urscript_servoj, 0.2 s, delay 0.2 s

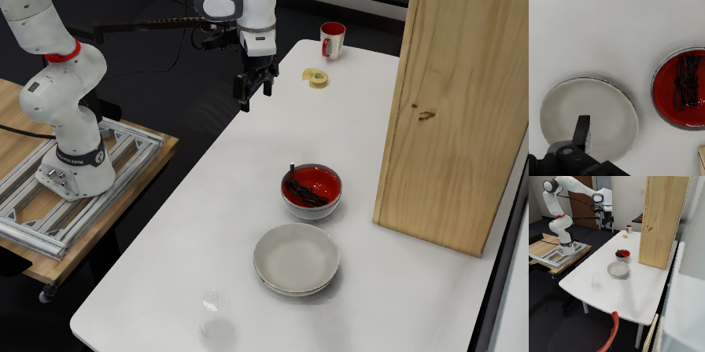R joints -2 -16 24 -130 -1 116 31, 442 167 384, 6 -11 -99, 17 98 -10, 87. Camera 1025 -983 1406, -31 64 -70, 90 44 0
servoj([-0.0317, -0.2781, 0.4210, -2.2698, -0.0236, 2.0232, 0.5372])
rq_move(0)

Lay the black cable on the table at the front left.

servoj([-0.0373, -0.0882, 0.4452, -2.2297, -0.0855, 2.1528, 0.5730])
